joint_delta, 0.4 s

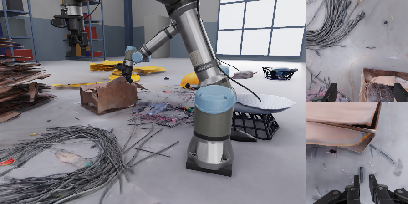R joints -83 -123 -95 -45 109 -66, 677 -335 62, 10 36 -93, 96 -27 0, 19. L joints -96 -114 -61 -97 89 -72, 643 177 330, -1 0 -100, 91 -41 -1, 87. Camera -20 1028 377, 31 -91 -26, -95 -32 0

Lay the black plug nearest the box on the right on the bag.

R514461491547500504501 L500500500500500500501
